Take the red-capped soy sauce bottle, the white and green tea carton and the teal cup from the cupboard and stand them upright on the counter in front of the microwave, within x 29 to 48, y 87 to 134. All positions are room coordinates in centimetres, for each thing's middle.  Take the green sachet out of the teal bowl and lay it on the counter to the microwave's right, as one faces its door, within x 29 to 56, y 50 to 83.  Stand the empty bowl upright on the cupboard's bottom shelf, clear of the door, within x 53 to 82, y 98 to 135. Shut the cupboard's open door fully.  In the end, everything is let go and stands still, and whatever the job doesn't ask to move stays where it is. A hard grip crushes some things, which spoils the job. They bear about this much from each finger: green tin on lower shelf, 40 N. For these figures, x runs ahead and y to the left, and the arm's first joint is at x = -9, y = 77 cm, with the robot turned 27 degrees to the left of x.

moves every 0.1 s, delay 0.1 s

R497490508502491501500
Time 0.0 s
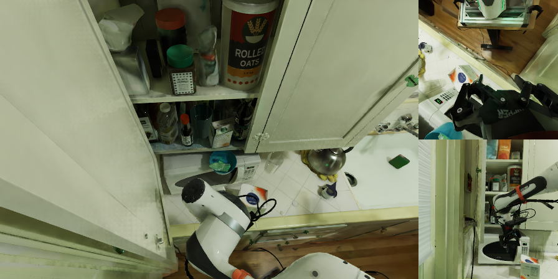C555 R522704287533594490423520440088e587606219

R494481515503481502500
R490468525505470503500
R488457531507463504500
R487451534508458504494
R487449535509457504494
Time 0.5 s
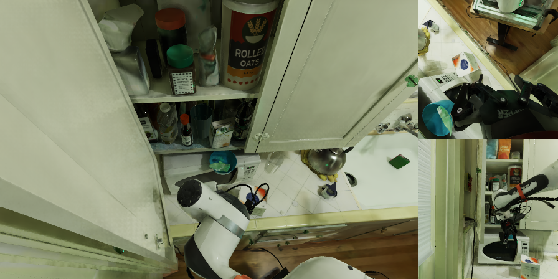C555 R518697294531595503443521421088e588606217

R488449535509456502494
R488450535509456500500
R487451535510456497500
R486452535511457495500
R485453535512457493495
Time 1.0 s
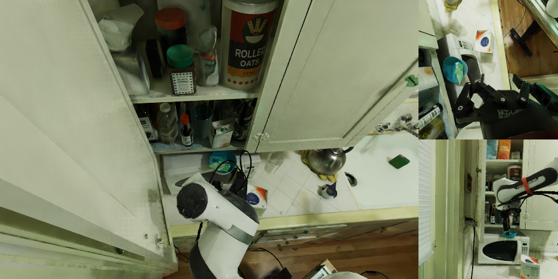C555 R513680306521593528493531405081e592606212

R485454535512458492495
R486455536513458490495
R487456536514459488500
R488457536515460486500
R488458535516461485500
